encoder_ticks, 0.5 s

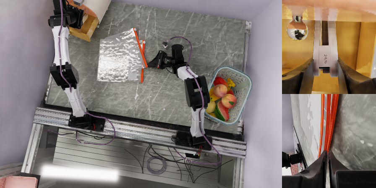R joints 22 131 76 14 -53 40, 395 12 26, 13 90 -41, 20 -43 -88, 5. L joints 17 127 128 -56 16 24, 522 425 172, 61 -12 -79, -21 -98 -1, 36. Camera -52 -11 1371, 19 3 -98, 17 -99 0
2294,3535,2911,2202,1450,2507,5,2237,3494,3501,1413,2235,2317,36

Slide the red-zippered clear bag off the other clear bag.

2294,3535,2911,2202,1450,2507,0,2225,3515,3515,1421,2237,2308,26
